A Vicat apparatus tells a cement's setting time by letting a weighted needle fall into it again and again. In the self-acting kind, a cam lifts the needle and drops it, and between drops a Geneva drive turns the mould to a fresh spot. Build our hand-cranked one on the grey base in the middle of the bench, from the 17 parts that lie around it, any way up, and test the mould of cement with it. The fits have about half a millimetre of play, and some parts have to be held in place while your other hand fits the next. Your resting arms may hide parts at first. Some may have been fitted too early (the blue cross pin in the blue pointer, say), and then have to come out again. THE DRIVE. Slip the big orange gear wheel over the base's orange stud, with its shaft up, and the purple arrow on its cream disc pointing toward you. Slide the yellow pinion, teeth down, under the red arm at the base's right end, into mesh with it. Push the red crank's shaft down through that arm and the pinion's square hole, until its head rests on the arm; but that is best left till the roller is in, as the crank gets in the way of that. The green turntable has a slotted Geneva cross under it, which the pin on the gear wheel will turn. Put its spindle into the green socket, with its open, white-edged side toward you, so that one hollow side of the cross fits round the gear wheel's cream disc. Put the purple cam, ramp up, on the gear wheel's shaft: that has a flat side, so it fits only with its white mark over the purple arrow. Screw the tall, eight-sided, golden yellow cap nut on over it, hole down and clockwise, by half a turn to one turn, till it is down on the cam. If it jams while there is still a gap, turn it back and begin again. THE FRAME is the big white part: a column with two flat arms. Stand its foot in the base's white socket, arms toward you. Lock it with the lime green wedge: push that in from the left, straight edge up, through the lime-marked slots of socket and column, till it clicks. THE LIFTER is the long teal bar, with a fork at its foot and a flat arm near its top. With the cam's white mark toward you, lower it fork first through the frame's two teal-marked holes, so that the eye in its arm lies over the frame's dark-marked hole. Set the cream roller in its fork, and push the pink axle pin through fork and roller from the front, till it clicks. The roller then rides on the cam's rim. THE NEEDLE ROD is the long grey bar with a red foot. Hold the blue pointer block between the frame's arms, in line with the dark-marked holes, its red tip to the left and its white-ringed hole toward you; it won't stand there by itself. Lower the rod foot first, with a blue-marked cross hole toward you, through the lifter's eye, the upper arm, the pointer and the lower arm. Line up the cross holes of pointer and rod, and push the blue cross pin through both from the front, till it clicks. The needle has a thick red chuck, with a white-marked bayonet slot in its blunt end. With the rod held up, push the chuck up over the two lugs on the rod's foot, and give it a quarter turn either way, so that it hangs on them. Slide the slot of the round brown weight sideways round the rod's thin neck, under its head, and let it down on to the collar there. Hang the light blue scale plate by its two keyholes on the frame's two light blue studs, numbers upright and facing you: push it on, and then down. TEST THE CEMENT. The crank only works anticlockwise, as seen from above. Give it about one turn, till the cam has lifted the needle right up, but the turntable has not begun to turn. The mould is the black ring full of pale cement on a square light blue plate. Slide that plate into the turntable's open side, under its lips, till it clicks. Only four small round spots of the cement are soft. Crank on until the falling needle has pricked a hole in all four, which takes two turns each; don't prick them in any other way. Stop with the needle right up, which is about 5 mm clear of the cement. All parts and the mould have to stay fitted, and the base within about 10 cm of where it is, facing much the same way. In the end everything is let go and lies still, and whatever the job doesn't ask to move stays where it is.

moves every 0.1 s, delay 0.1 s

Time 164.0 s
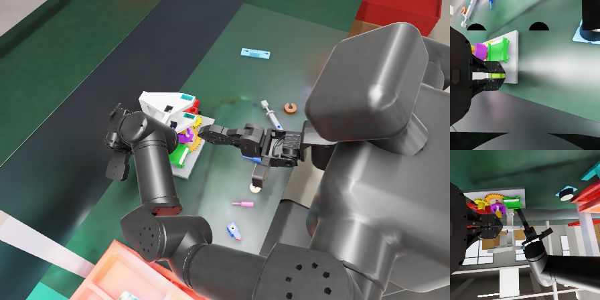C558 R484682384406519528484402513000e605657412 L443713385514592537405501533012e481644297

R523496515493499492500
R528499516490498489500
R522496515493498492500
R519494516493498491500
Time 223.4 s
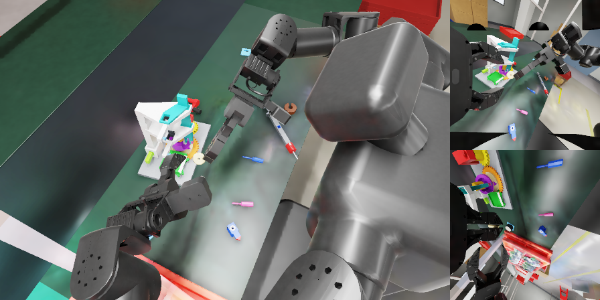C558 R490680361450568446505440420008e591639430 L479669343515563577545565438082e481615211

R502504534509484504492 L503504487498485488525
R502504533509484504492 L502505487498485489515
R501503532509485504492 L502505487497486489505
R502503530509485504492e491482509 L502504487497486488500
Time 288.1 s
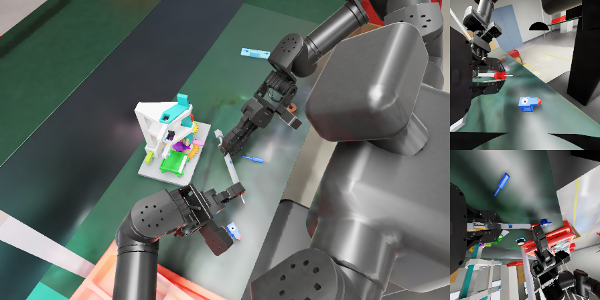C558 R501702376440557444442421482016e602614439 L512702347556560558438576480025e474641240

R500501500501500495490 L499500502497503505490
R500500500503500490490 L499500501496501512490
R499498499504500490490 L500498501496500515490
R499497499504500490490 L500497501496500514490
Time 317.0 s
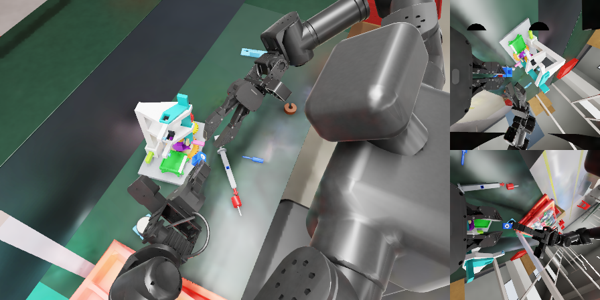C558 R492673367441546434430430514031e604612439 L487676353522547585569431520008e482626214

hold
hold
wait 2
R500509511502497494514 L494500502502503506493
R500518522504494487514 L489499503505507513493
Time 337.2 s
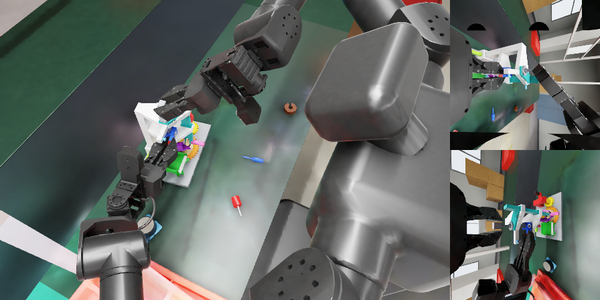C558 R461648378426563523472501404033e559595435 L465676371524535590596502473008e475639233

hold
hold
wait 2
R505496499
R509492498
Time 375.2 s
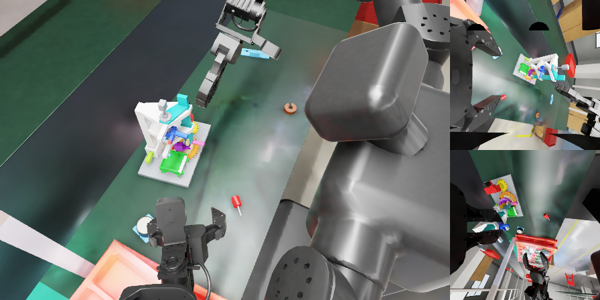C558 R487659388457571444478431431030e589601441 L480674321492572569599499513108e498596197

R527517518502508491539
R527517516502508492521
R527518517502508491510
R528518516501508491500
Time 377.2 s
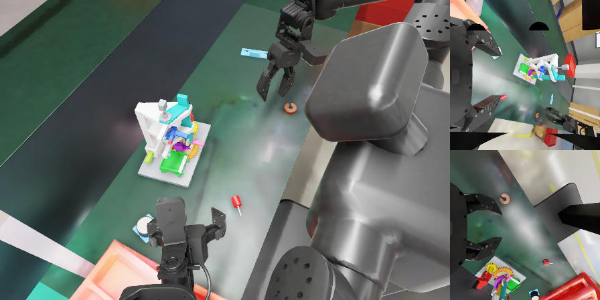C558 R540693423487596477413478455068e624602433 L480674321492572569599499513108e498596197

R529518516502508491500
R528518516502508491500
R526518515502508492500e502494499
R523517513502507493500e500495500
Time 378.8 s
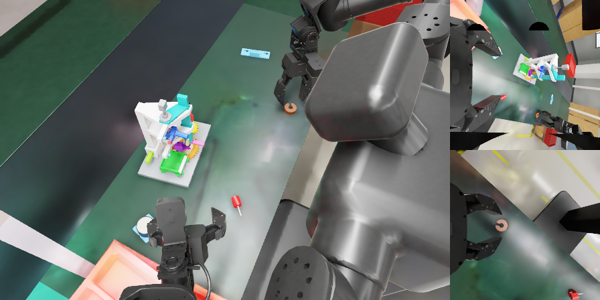C558 R560711434504598483404499472068e625601432 L480674321492572569599499513108e498596197

hold
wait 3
R501508498
R501513497
R502513497
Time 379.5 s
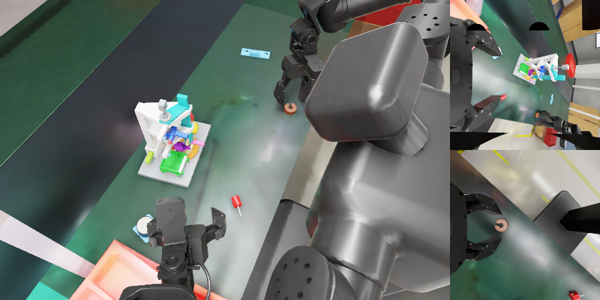C558 R560713433504598483404499472068e624601433 L480674321492572569599499513108e498596197

R502510498
R502508499
R501507499
R500507499
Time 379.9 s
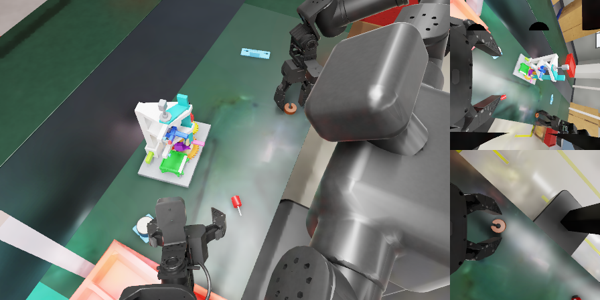C558 R560717433504598483404499472068e623602433 L480674321492572569599499513108e498596197

R501508498
R501508498
R501504499
hold
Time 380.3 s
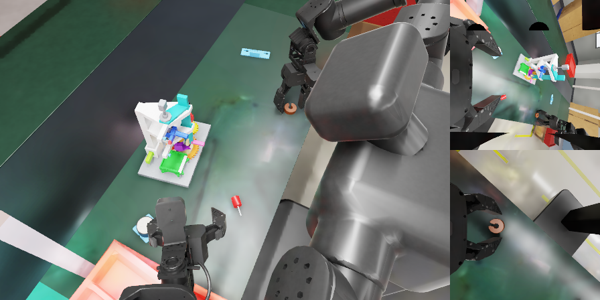C558 R560719432504598483404499472068e622603434 L480674321492572569599499513108e498596197

hold
hold
R500500501501500499460
R500500501501500499460
R499500499500500500460
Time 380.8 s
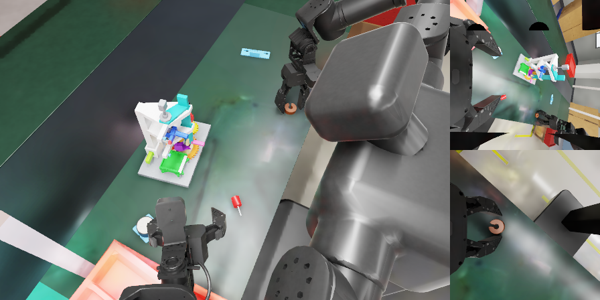C558 R561719432505598483404500472043e622603434 L480674321492572569599499513108e498596197

R499500500500500500460
R500500500500500500460
R500500500500500500460
R500490500
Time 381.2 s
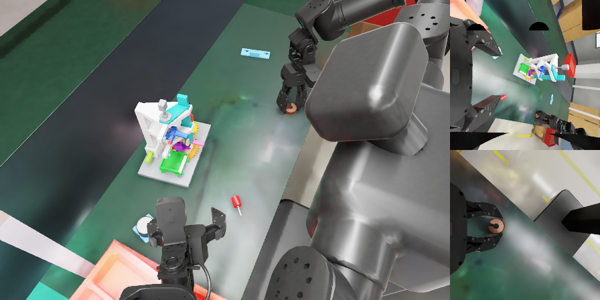C558 R560720432505598483404500472043e623602434 L480674321492572569599499513108e498596197

R500480500
R498474501
R498474501
R498484501
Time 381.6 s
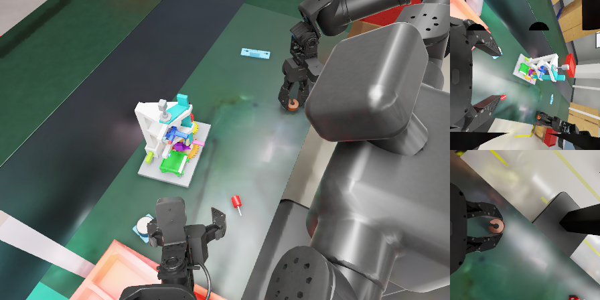C558 R561711432506598483404501472043e625601432 L480674321492572569599499513108e498596197

R498494502
R499498501
hold
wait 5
R485482500500502500490
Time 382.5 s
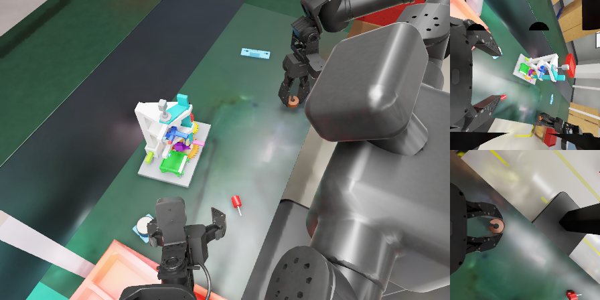C558 R560710432505598483404500472043e626600432 L480674321492572569599499513108e498596197

R470464500
R459459494501502502490
R458463486501503502490
R465472479
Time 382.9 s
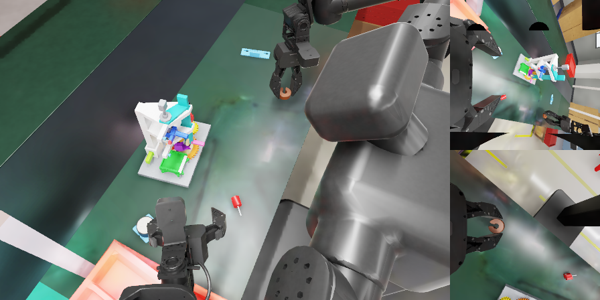C558 R548695430505599483403501478043e624600433 L480674321492572569599499513108e498596197

R470480477500500501490
R474484476500501500490
R483490484
R483490483
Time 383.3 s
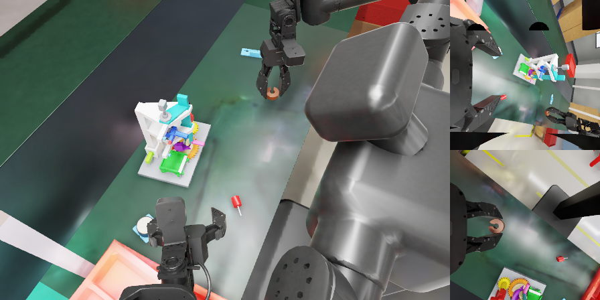C558 R538688422504599483402500479043e619601435 L480674321492572569599499513108e498596197

R479487479500501500490
R474484474500501501490
R483490483
R483490483
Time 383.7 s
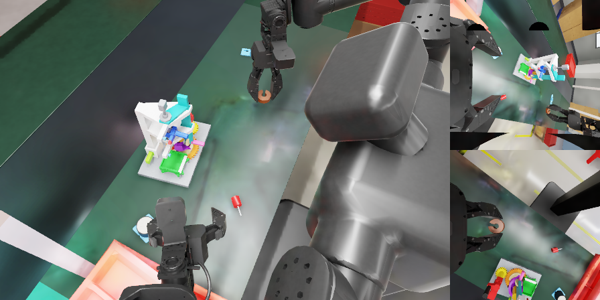C558 R530683414503599484402500481043e613602437 L480674321492572569599499513108e498596197

R479487479500501500490
R474484474500501501490
R483489482
R483489482
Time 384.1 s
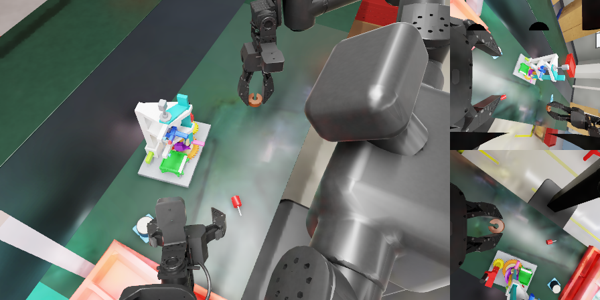C558 R523679406503599483401500483043e605602439 L480674321492572569599499513108e498596197

R479487479500501500490
R474485474500501501490
R483490483
R484489483500500501490
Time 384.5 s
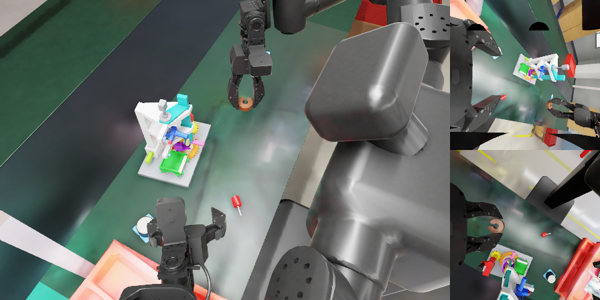C558 R516674399502599483401500486043e597603441 L480674321492572569599499513108e498596197

R480487479500502500490
R475484474e462505500
R483489482e474504499
R483491482500501501490
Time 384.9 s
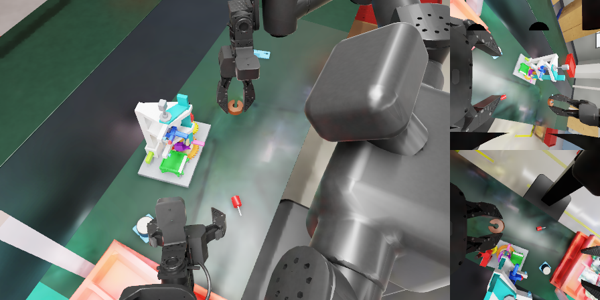C558 R508669392502599483401500487043e585603441 L480674321492572569599499513108e498596197

R479488480
R475484475500501501490
R483489483
R483490483
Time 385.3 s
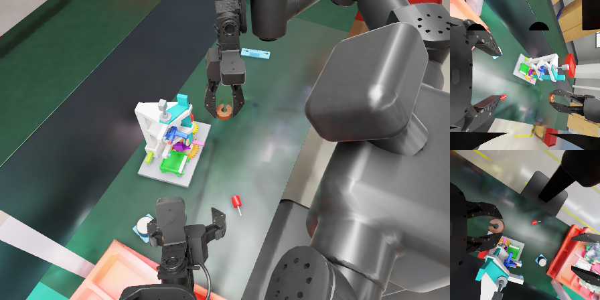C558 R500664383501599483401499490043e572602439 L480674321492572569599499513108e498596197

R479487479500501500490
R475484474500501500490
R483489483e475487491
R483489483500501501490e477486490
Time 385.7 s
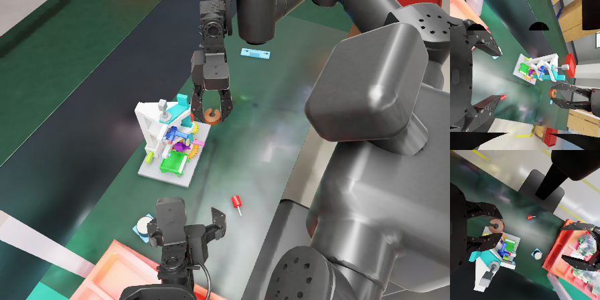C558 R493660376501599483400500492043e562601436 L480674321492572569599499513108e498596197

R479487481
R476485475501501500490
R483490483
R483489483
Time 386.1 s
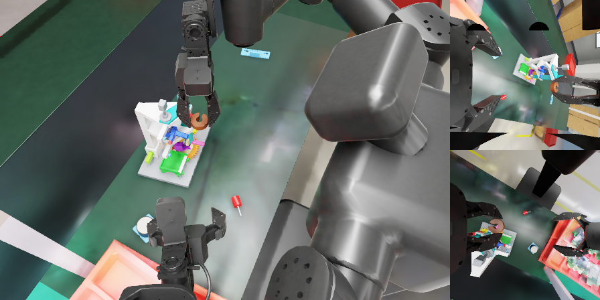C558 R485654368500599484400499494043e550595430 L480674321492572569599499513108e498596197

R479487480500502500490
R475484474e472483478
R484490482e483484485
R478495492501502501490
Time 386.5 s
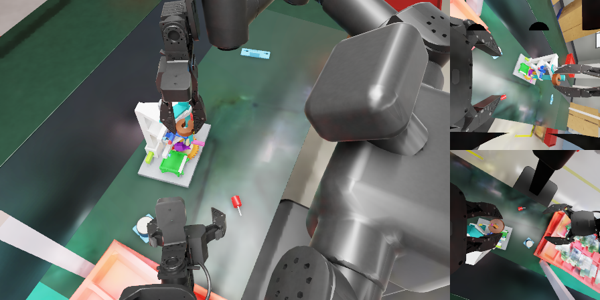C558 R477649360500599483400499496043e541592423 L480674321492572569599499513108e498596197

R469500495501503500490
R474501494
R481506503500501500490
R482509510
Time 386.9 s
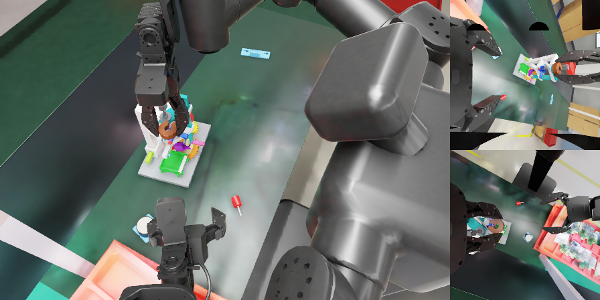C558 R468649359500599484400499498043e536590419 L480674321492572569599499513108e498596197

R483511512501502500490
R487510508e497498496
R490508506e498497497
R495505508
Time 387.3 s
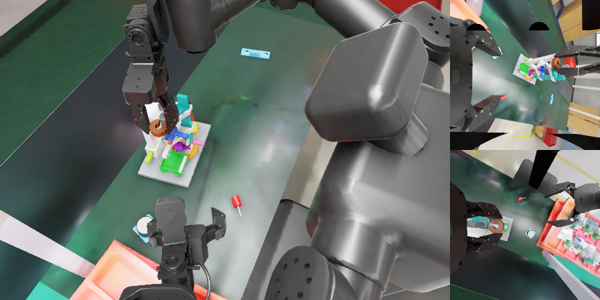C558 R461653363499599484400499500043e535591418 L480674321492572569599499513108e498596197

R499503507
R501503508
R501503508
R500503508
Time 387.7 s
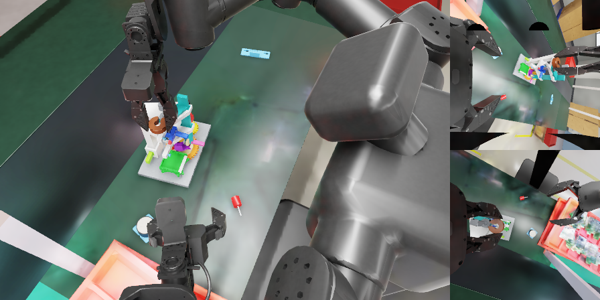C558 R461653365499599484400499500043e536591419 L480674321492572569599499513108e498596197

R501504508
R501504506
R500503504
R500502501e501496500
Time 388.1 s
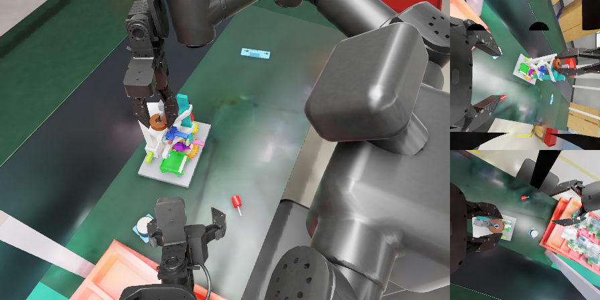C558 R461654368499599484400499500043e537591420 L480674321492572569599499513108e498596197

Re501496500
hold
hold
hold
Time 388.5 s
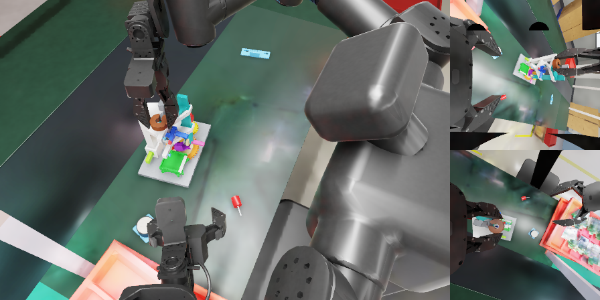C558 R462654368499599484400499500043e537590420 L480674321492572569599499513108e498596197

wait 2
R501499504500501500490
R501498507501502500490
R502499508
R502500506
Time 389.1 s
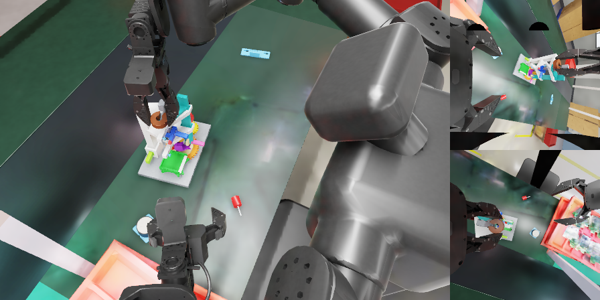C558 R462654370499599485400499502043e538590420 L480674321492572569599499513108e498596197

R502500507
R502499507
R503499508
R503500507
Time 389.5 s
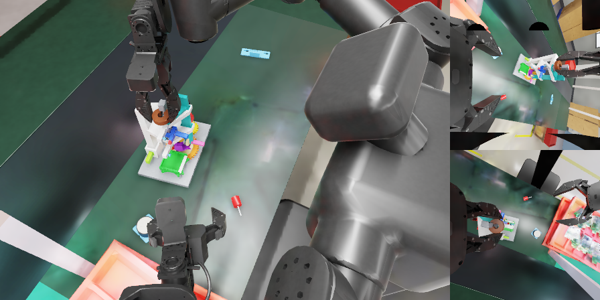C558 R463654373499599485400499502043e540590422 L480674321492572569599499513108e498596197

R502500505
R501500505
R502500507e504494502
R501500506e504493502
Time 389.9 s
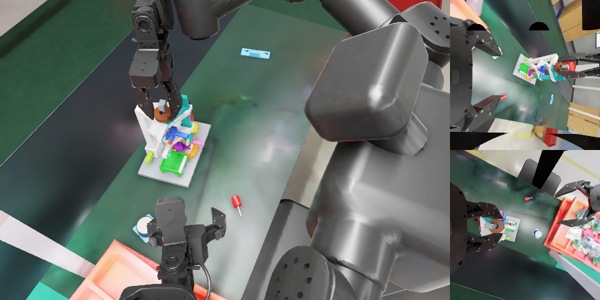C558 R463654375499599485400499501043e541589423 L480674321492572569599499513108e498596197

R500499503
hold
hold
hold
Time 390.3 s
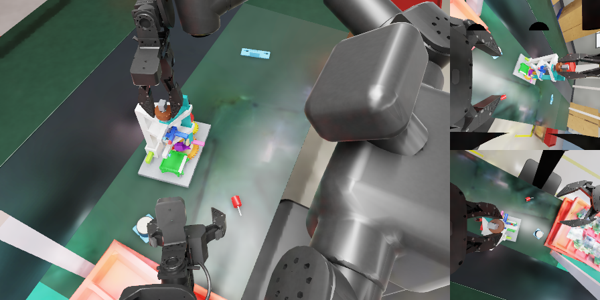C558 R463654376499599485400499502043e542588423 L480674321492572569599499513108e498596197

R500502500
R500505500
R501507500
R501509500
R501506500
R500503500
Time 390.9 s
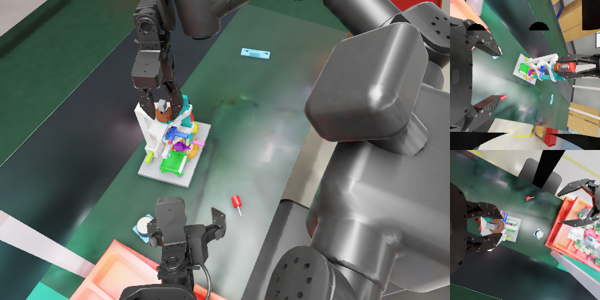C558 R463656376499599485400499502043e542589423 L480674321492572569599499513108e498596197

hold
hold
hold
hold
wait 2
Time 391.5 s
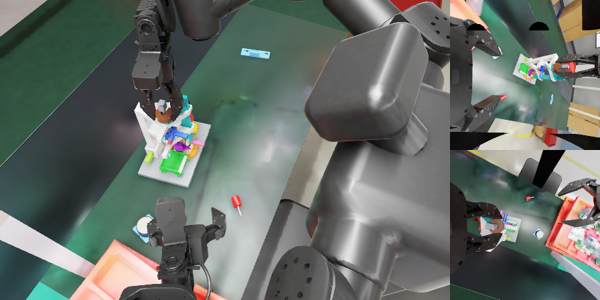C558 R463657376499599485400499502043e542589424 L480674321492572569599499513108e498596197

hold
R500499500500500500517
R500499500500500500517
R500500500500500500515
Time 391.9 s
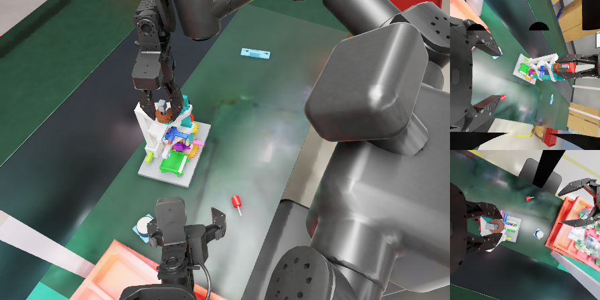C558 R463657376499599485400499502052e542589424 L480674321492572569599499513108e498596197

R500500500500500500507
hold
hold
hold
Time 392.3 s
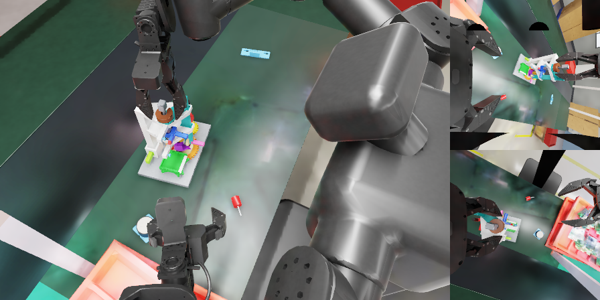C558 R463657376499599485400499502058e542589424 L480674321492572569599499513108e498596197

hold
R500494500
R500488501
R499477503
R500470504
R499466505
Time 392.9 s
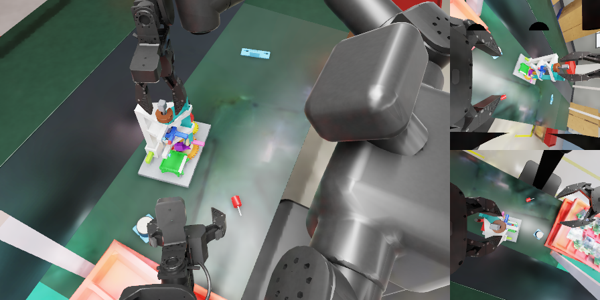C558 R464649377500599486400500501058e542586423 L480674321492572569599499513108e498596197

R499465506
R499478504
R499492501
hold
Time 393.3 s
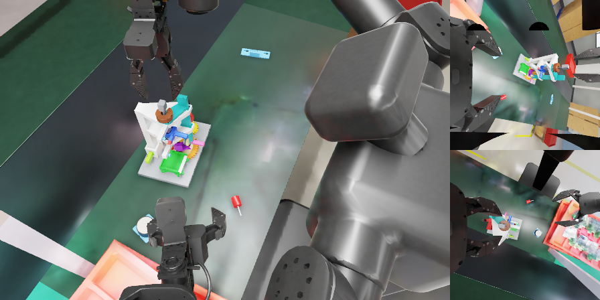C558 R464640378499599486400499501058e543582423 L480674321492572569599499513108e498596197

hold
R506499514498504500460
R511498528497507500460
R512497534497509501460
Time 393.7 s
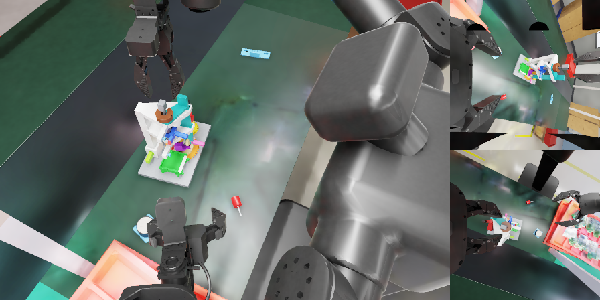C558 R466640384498599484400499506032e547583426 L480674321492572569599499513108e498596197

R513500532497509501467
R513504533497510501478
R511505528497509501490
R509515522497508501500
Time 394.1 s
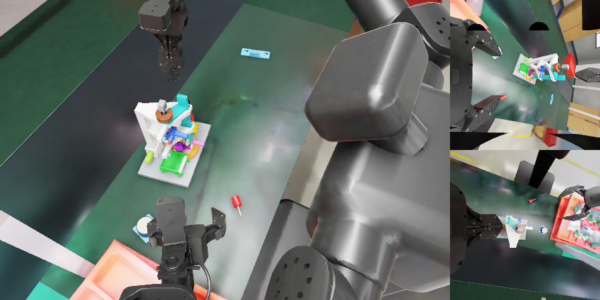C558 R470641396494598481402498519000e556585432 L480674321492572569599499513108e498596197

R508524520496509501500e519509510
R509524517497508499500e516508508
R509526517498508499500
R507531515497508501500
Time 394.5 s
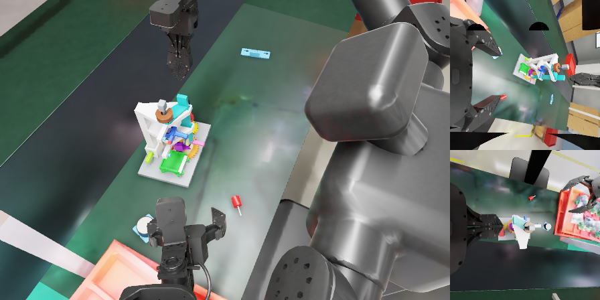C558 R472650403490597478405497530000e563589436 L480674321492572569599499513108e498596197

R508533514496509500500
R508533514497509500500
R507533514497509500500
R508533514496508500500
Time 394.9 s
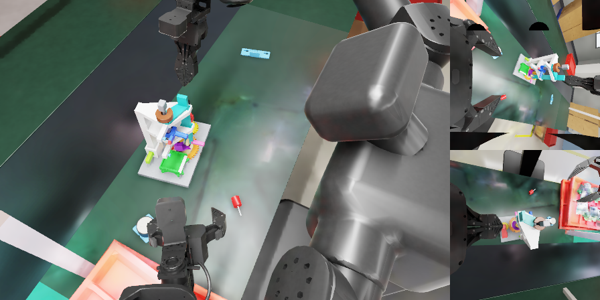C558 R475663409486596475409498542000e568595438 L480674321492572569599499513108e498596197

R508533514497508500500
R508533515497509500500
R508532514497509500500
R507531512497507500500
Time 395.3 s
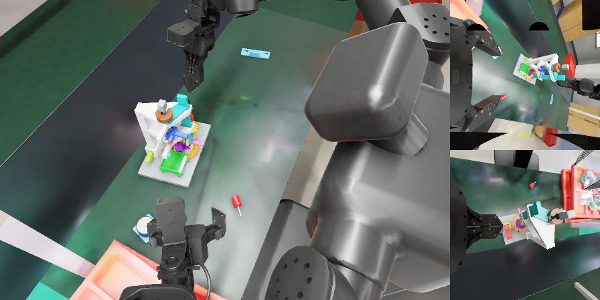C558 R477676415482595473415499553000e573600439 L480674321492572569599499513108e498596197

R506529509497506500500
R505523507498504500500
R503519504
R501516501
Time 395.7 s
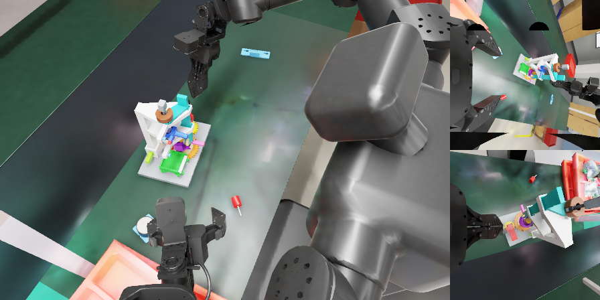C558 R478684417480594472418500557000e575604440 L480674321492572569599499513108e498596197

R502516500e499511499
R501510499e499509499
R500507499
R499507500
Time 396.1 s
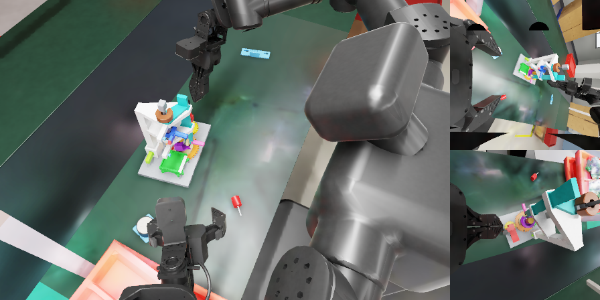C558 R479689418480594472418500557000e575607440 L480674321492572569599499513108e498596197

R499508500
R500508499
R500509500
R500509500
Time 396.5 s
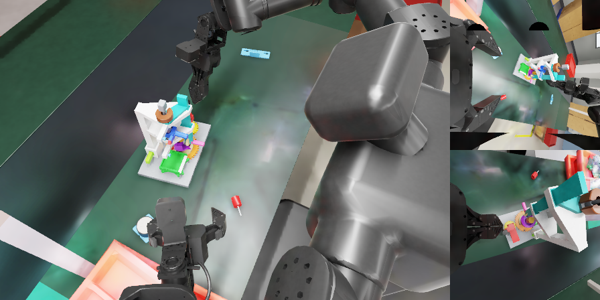C558 R478692418480594472418500557000e575608439 L480674321492572569599499513108e498596197

R501506500
R501502499
hold
hold
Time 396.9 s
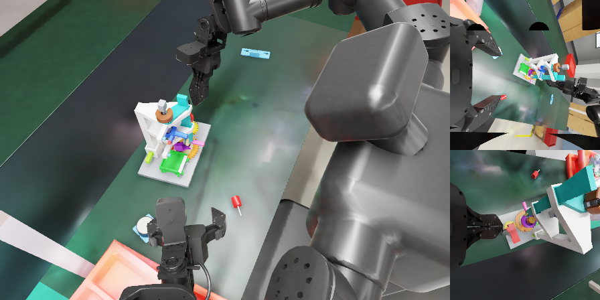C558 R478693418480594472418500557000e574609439 L480674321492572569599499513108e498596197

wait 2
R489501502
R478501504
R476501500
R479500498
R482499494
